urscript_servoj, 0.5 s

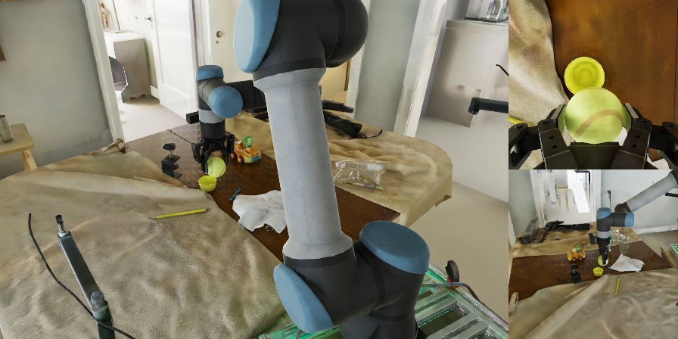R joints -183 -64 97 -124 -90 -13, 621 97 98, 0 -1 -100, 17 -98 1, 61. Camera -331 437 652, 78 -39 -49, -45 -89 0
servoj([-3.2013, -1.1186, 1.7016, -2.1559, -1.5735, -0.2331])
rq_move(73)

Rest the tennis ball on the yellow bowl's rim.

servoj([-3.1675, -0.9987, 1.6241, -2.1939, -1.5735, -0.1998])
rq_move(194)
